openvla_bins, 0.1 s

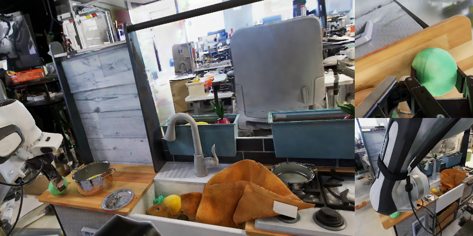R -422 236 797, 13 81 58, -77 -29 57, 52. Camera 420, -18 -94 -30

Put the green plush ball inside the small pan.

128 113 117 128 128 128 31
